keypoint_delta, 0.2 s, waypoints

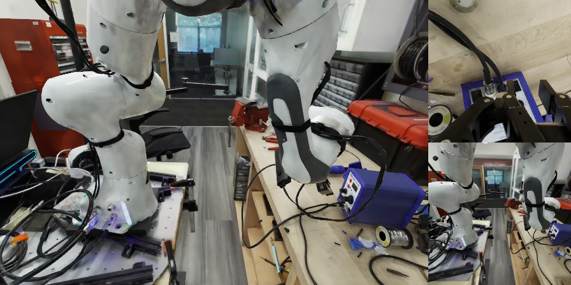R 372 414 527, 60 79 12, 16 -27 95, 33. Camera 480, 1 45 90, 100 -3 0

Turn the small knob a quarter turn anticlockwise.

R515503497500499500499502492
